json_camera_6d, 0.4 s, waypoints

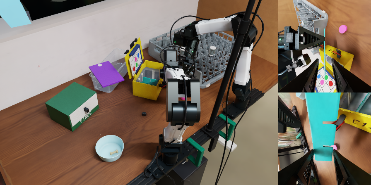R 221 -87 1221, -29 95 9, -19 -15 97, 45. L 169 -78 1147, 26 -3 97, -31 94 11, 30. Camera 881, 0 -75 -66
{"right": {"position": [0.221, -0.087, 1.221], "rotation": [-0.937, -0.268, -0.225, -0.189, -0.154, 0.970], "gripper": 0.045}, "left": {"position": [0.169, -0.078, 1.147], "rotation": [0.915, 0.330, -0.231, -0.311, 0.944, 0.113], "gripper": 0.030}}

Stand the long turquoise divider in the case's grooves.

{"right": {"position": [0.218, -0.085, 1.220], "rotation": [-0.934, -0.277, -0.225, -0.195, -0.132, 0.972], "gripper": 0.034}, "left": {"position": [0.176, -0.086, 1.186], "rotation": [0.915, 0.348, -0.203, -0.330, 0.937, 0.118], "gripper": 0.030}}
